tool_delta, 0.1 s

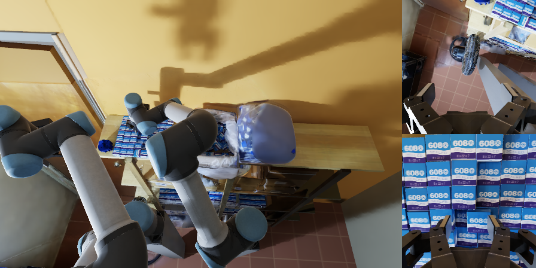R -328 1077 655, -10 99 5, 99 10 -8, 47. L -517 772 341, 0 100 3, 96 0 28, 85. Camera 1126, 0 86 51, 100 0 0

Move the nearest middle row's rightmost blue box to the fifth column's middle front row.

R494512504488495499501 L500500500500500500500
